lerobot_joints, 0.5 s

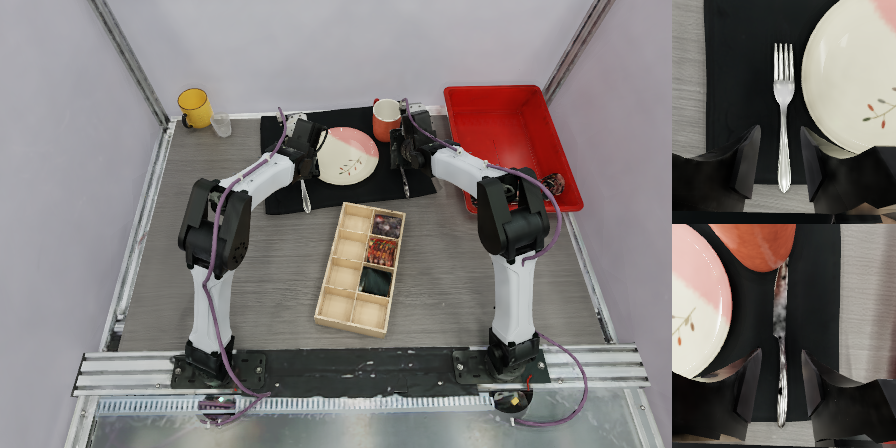R joints 19 125 93 -11 11 8, 541 -144 55, 73 7 -68, 10 -100 0, 40. L joints -24 121 91 -21 -24 -26, 500 140 66, 69 13 -71, 18 -98 -1, 40. Camera -138 39 911, 48 1 -87, -2 -100 -2
{"right_j1.pos": 18.7, "right_j2.pos": 125.3, "right_j3.pos": 92.5, "right_j4.pos": -10.5, "right_j5.pos": 10.9, "right_j6.pos": 8.4, "right_grip.pos": 46, "left_j1.pos": -24.0, "left_j2.pos": 121.4, "left_j3.pos": 91.2, "left_j4.pos": -20.9, "left_j5.pos": -23.8, "left_j6.pos": -26.2, "left_grip.pos": 45}

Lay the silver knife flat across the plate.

{"right_j1.pos": 18.8, "right_j2.pos": 124.9, "right_j3.pos": 91.6, "right_j4.pos": -8.8, "right_j5.pos": 11.6, "right_j6.pos": 8.4, "right_grip.pos": 46, "left_j1.pos": -24.5, "left_j2.pos": 122.1, "left_j3.pos": 90.9, "left_j4.pos": -20.3, "left_j5.pos": -24.5, "left_j6.pos": -26.7, "left_grip.pos": 46}
